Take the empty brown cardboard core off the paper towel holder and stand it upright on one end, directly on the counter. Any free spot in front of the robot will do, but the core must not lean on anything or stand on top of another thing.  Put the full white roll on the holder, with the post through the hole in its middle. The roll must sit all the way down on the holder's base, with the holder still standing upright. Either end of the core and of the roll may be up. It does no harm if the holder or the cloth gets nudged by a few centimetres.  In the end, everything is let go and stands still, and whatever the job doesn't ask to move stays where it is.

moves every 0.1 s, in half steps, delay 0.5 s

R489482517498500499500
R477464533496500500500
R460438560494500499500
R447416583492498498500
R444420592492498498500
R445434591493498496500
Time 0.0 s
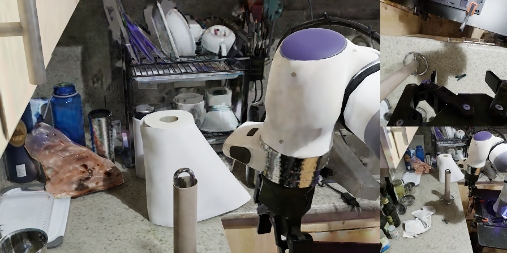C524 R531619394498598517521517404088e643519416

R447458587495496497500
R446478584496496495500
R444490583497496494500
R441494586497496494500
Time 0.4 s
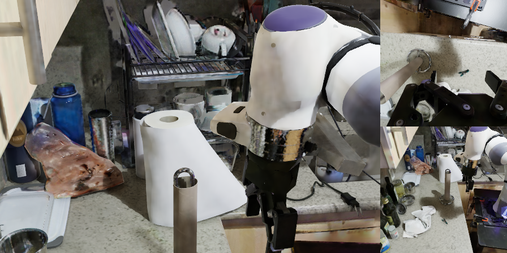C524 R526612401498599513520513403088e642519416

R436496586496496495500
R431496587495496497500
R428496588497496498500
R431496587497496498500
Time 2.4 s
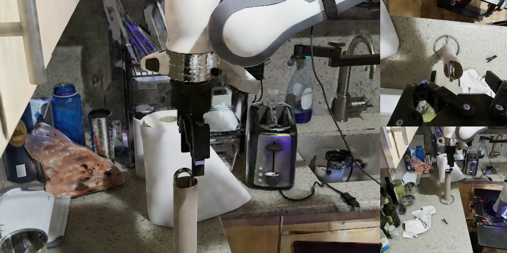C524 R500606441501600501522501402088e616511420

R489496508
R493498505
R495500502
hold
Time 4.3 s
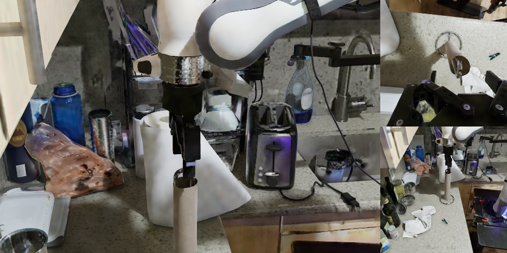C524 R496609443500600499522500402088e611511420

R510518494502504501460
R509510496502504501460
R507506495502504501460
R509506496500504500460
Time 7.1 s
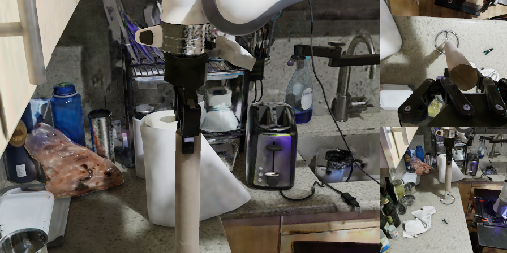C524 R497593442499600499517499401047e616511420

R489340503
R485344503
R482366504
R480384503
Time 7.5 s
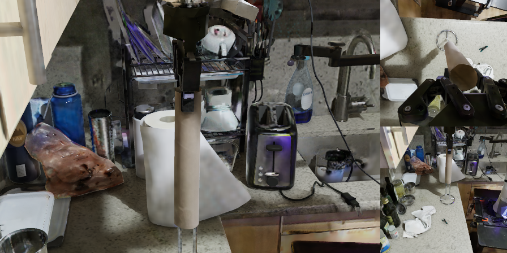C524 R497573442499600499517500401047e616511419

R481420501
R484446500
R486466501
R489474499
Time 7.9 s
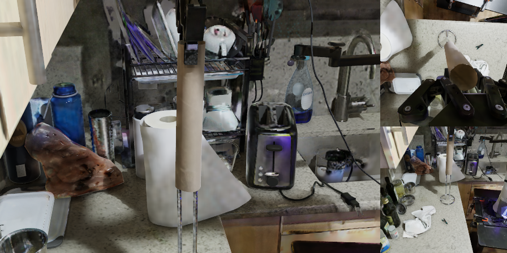C524 R499553442498600500517500401047e615511419

R491474500
R493472501
R492472502
R495474502
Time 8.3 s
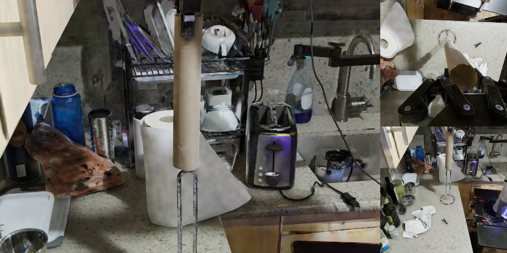C524 R497544442498600500516501401047e610511420

R498480503
R501490503
R501498503
R502504501
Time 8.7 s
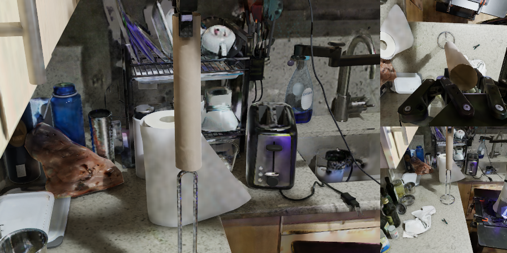C524 R497543442502600500516499401047e607511420

R502504501
R503504499
R503504499
R503504499
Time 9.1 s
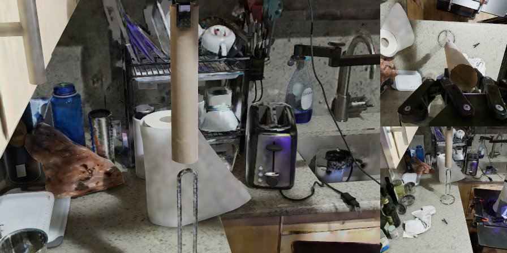C524 R496540442500600500517500401047e606511420

R503504499
R503504499
R503504499
hold
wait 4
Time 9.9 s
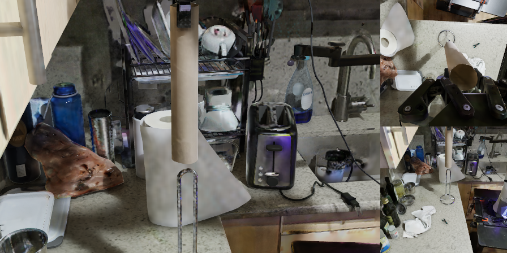C524 R496540442500600499517499401047e606511420

R516498479
R530500459
R546500438
R556500424
R562508418
R564516419
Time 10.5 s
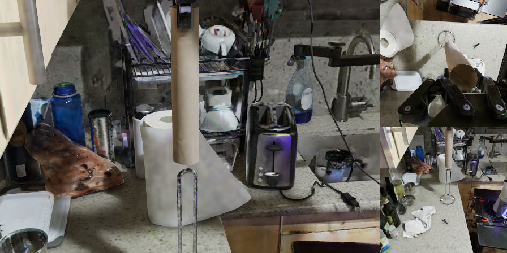C524 R496541442501600499517499402047e606511420

R561532424
R555546430
R545562440
R538574448
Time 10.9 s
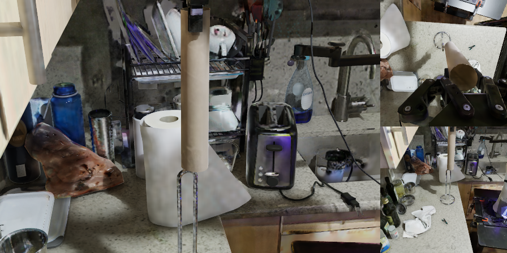C524 R501541434500600499519499402047e612511419

R531586457503504504490
R527592464503504504490
R520596472503504504490
R515596477503504504490
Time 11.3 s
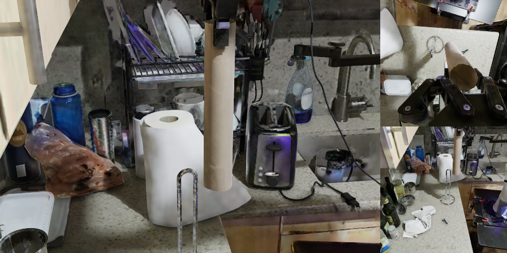C524 R510544423502600499519498402047e622512418

R510596483503506504490
R508596486503506504490
R503596490503504504490
R501594494502504505490
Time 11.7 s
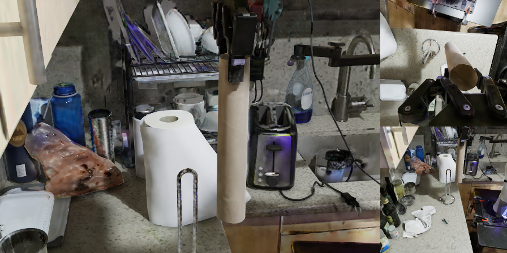C524 R515556417502600499519498402047e630514418

R500594496502504505490
R500592496502504505490
R500592496503504504490
R497590496503504504490
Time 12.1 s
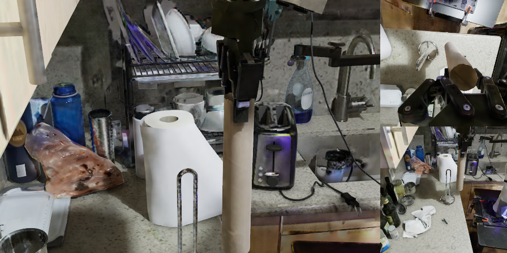C524 R517571415502600499519498402047e635515418

R497590496503504504490
R495590497503504504490
R493590496503504504490
R493592496
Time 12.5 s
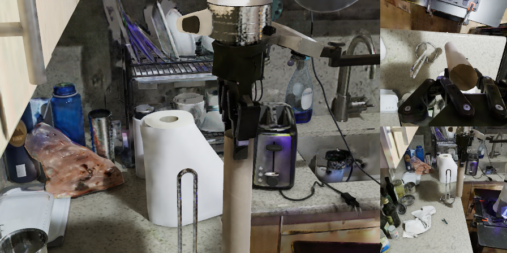C524 R517585414502600499519498402047e636516418

R490588497
R489580496
R487566495
R486554497
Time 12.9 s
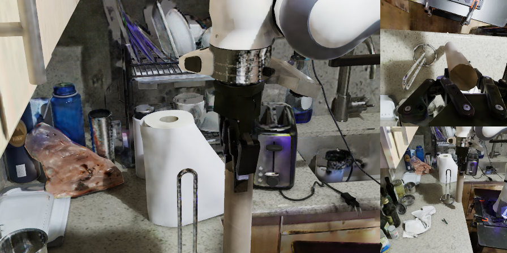C524 R518599414502600499519498402047e637516418

R486542497
R486534497
R484526496
R484518496
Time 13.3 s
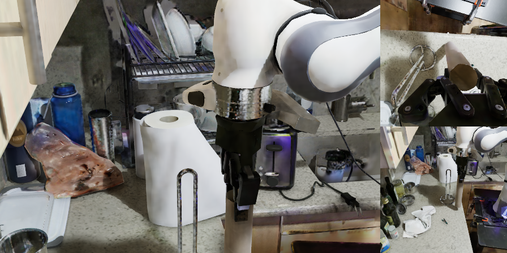C524 R519613415501600499518499402047e635516418

R484516496
R484518496
R484520496
R486520497
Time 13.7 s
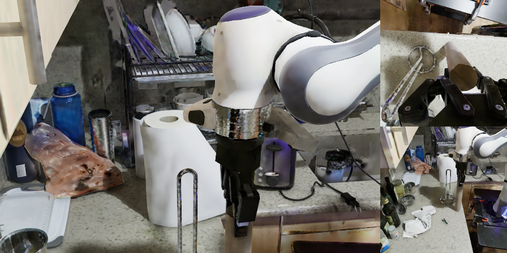C524 R519619415501600499518499402047e633515418

R486514497
R486508497
R484502496
R484500496
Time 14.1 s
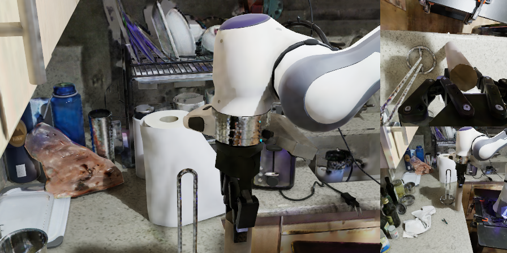C524 R519622415501600499518499402047e632514418

R486500497
R489500499
R490500501
R494500503
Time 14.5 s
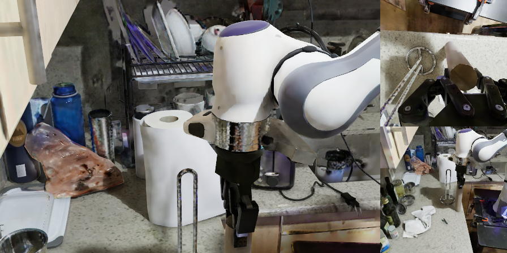C524 R519624414501600499518499402047e630514417

R495500504
R497500505
R500500504
R500500504
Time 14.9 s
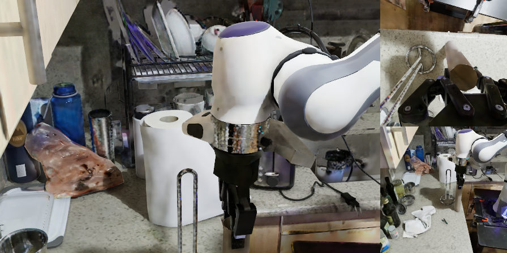C524 R518624414500600500517500402047e630514417

R503500504
hold
hold
hold
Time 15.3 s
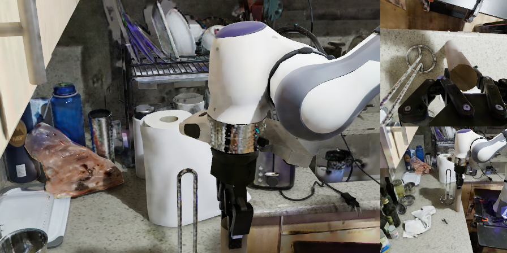C524 R517624414500600500517500401047e629514417

hold
R503500499500498500521
R503500499500498500521
R503500499500498500521
R503500499500498500514
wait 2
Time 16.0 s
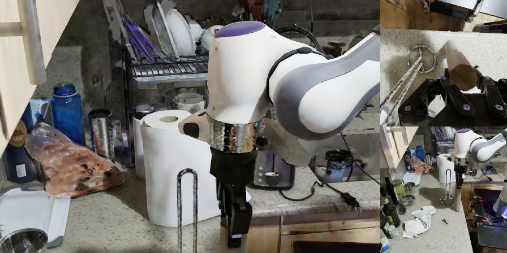C524 R516624414500600500516500401047e628514417

hold
hold
hold
hold
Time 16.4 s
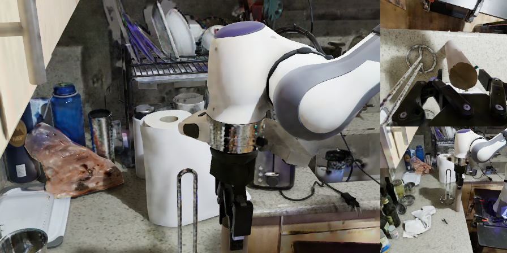C524 R516624414501600500517500401068e628514417

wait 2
R502470501
R502442501
R500406509
R497380517500498500500
R491388541
R487406564
R484442587
R481468599500498496500
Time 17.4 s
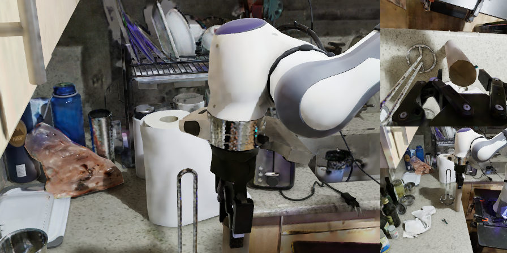C524 R516622414500600500517500402068e630514417

R478484605501498494500
R474494604502498492500
R472496604502498492500
R468498603502498492500
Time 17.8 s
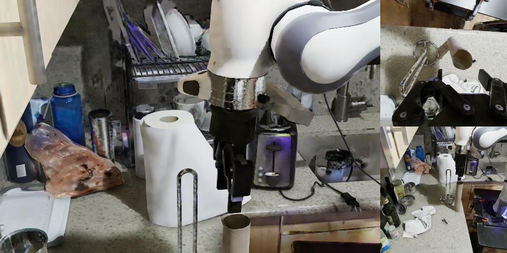C524 R515607418498600499518500402068e635515417

R467498605501498494500
R466498607501498494500
R465498609
R462498609
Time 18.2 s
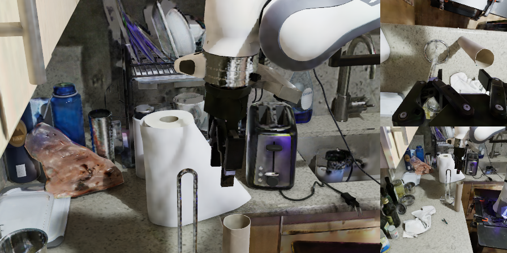C524 R513604432497600499519500402068e633515417

R462500609
R461500611
R460500613
R460500613504498497500
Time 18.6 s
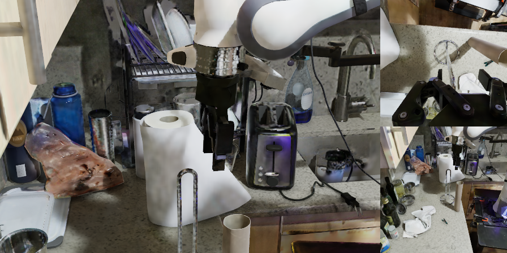C524 R510604444498600499520499402068e627513419

R459502615
R457502614
R458502612
R458502612
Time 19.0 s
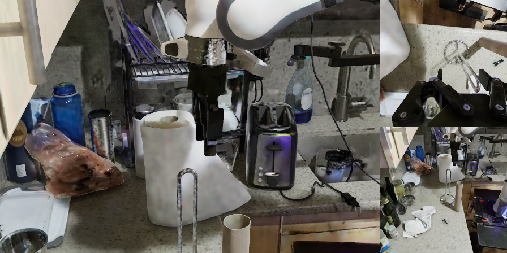C524 R506604459499600498521498402068e619512421

R457502611502498497500
R455504610
R454504607
R456506604
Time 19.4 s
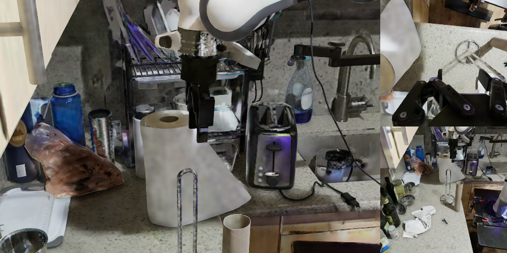C524 R503604473499600499522499402068e611511423

R465504579
R469508572
R472508562
R474508559
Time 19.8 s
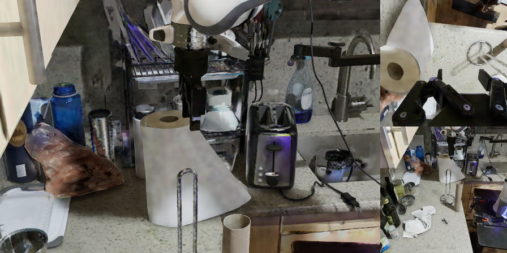C524 R499604488499600501523501403068e601512426

R479506550
R482512540
R484514532
R488516525
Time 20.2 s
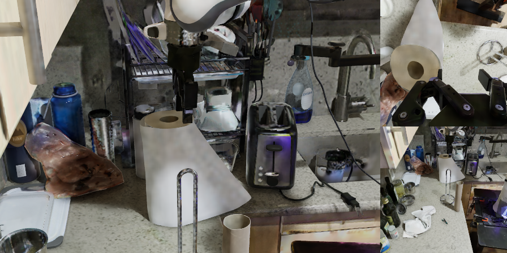C524 R496605499499600501523501403068e593513429

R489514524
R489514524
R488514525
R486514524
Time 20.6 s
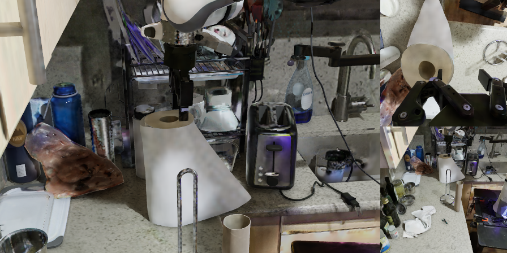C524 R494607505499600501523501403068e587515431

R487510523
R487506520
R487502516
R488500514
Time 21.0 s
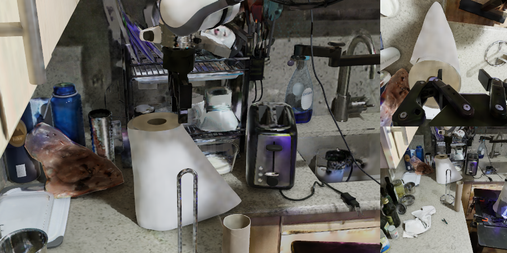C524 R493609507500600501523501403068e585516432

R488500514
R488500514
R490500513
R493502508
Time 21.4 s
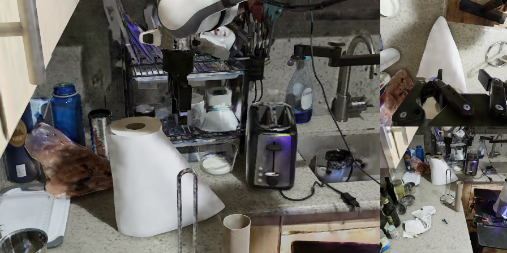C524 R493611508501600500523500403068e583516433

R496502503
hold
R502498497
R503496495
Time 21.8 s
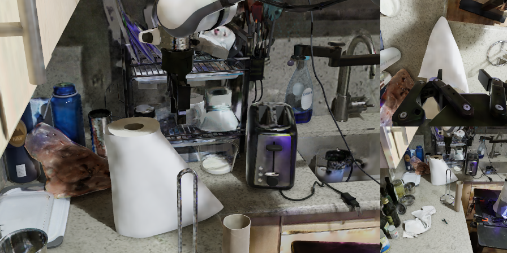C524 R492611509500600500523500403068e582517433

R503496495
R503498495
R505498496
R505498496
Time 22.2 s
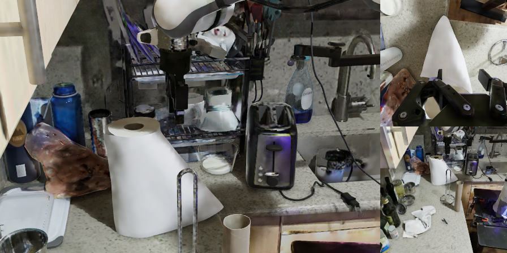C524 R491611510500600500523500403068e581517434

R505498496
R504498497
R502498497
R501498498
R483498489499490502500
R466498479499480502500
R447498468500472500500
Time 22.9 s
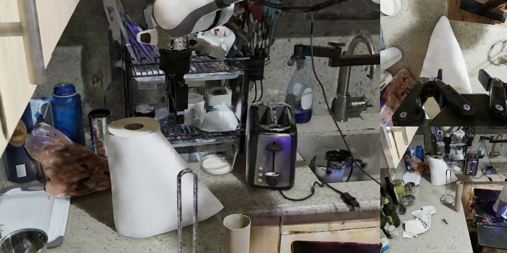C524 R491611510501600500523500403068e581517433

R437500465500470500500
R447504475501476498500
R450510483501478498500
R456512489501480498500
R457512490501482498500
R459510491501484498500
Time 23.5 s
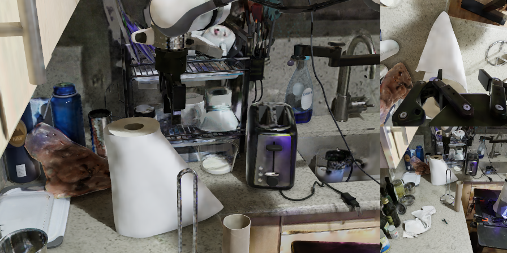C524 R488610506500600500532500405068e580518433

R468510496500490500500
R472508496498490499500
R476508498498492499500
R474508497501490498500
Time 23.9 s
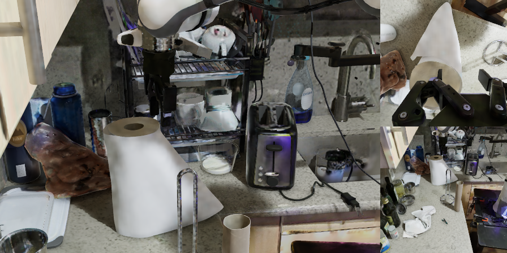C524 R482610502500600500542500409068e577518432

R472510496501490498500
R471510495501490498500
R476510498501492498500
R481510501
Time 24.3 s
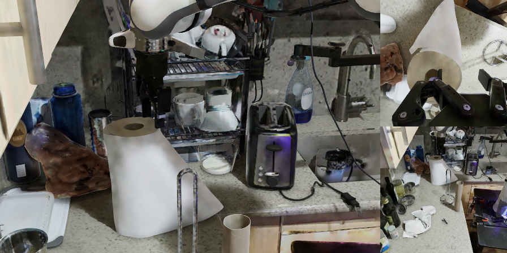C524 R478610500500600500548500412068e575519432

R486510504
R488510505
R491510504
R491510504
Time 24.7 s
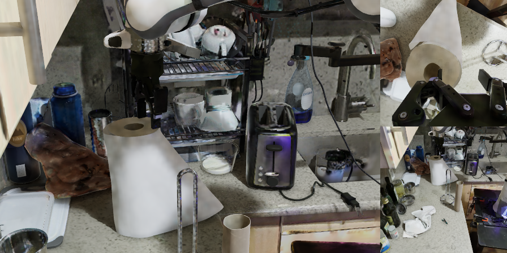C524 R476610499500600500552500414068e574520432

R495508504
R497504505
R500500504
hold
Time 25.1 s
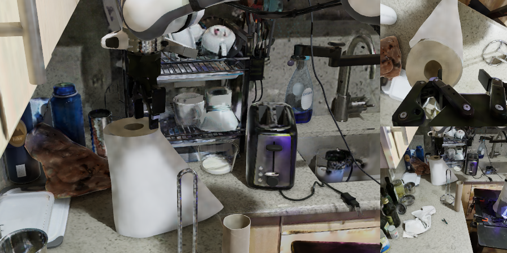C524 R474610499500600500553500415068e573520433

hold
hold
hold
hold
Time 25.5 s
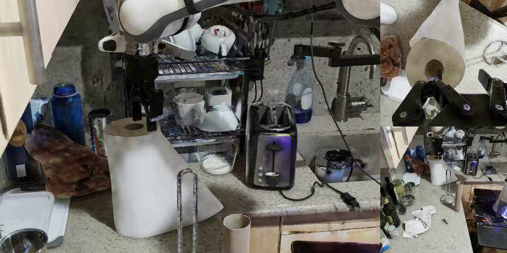C524 R473611499501600500553500415068e572521433

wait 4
R504520500
R503544502
R505560503
R502570505
R496566507
R494558506
R494540503502500505460
